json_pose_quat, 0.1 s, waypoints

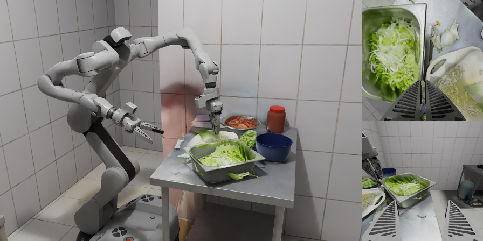R 341 -268 184, 94 -1 -35, -1 -100 1, 119. L 579 -26 149, 19 -10 -98, -70 68 -20, 9. Camera 972 -1673 828, -32 88 -34, 94 34 0
{"right": {"position": [0.341, -0.268, 0.184], "rotation": [0.008, 0.822, -0.002, 0.569], "gripper": 0.119}, "left": {"position": [0.579, -0.026, 0.149], "rotation": [0.067, -0.391, 0.914, -0.083], "gripper": 0.009}}

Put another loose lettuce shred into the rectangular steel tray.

{"left": {"position": [0.596, -0.064, 0.175], "rotation": [0.087, -0.409, 0.902, -0.105], "gripper": 0.008}}
